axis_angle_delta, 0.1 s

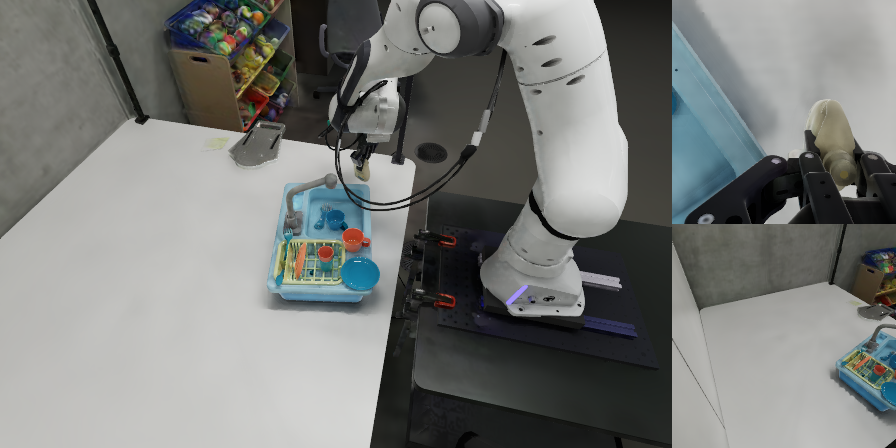R 421 -363 130, 12 -7 -99, -40 -92 1, 23. Camera 300 543 908, 14 -63 -76, -98 -22 0

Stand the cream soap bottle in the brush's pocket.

position: 1.0 1.0 1.7; rotation: -0.02 0.08 1.00 13.1; gripper: 0.0
